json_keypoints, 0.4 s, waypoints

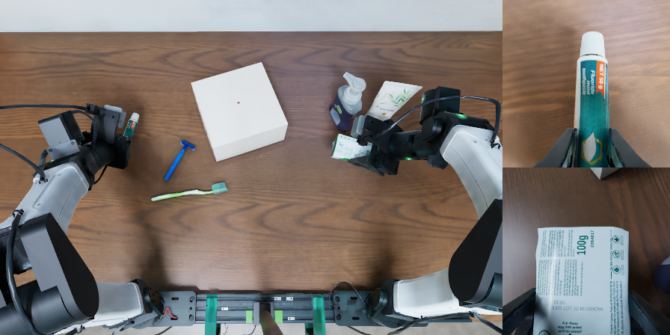R 340 -212 103, 23 59 -77, 95 -29 6, 51. L 378 337 74, 63 -14 -77, -22 -97 -1, 22. Camera 65 33 788, 32 0 -95, 0 -100 0
{"right": {"points": [312.3, -282.9, 196.3, 306.4, -201.9, 101.2, 373.8, -222.7, 105.6]}, "left": {"points": [303.0, 353.2, 165.3, 373.7, 316.1, 73.4, 383.1, 357.0, 73.7]}}

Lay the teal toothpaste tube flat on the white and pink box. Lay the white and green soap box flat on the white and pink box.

{"right": {"points": [356.8, -148.9, 255.8, 384.1, -69.1, 164.0, 433.5, -114.6, 163.7]}, "left": {"points": [328.5, 224.4, 205.9, 404.6, 211.2, 112.1, 401.6, 249.6, 112.2]}}
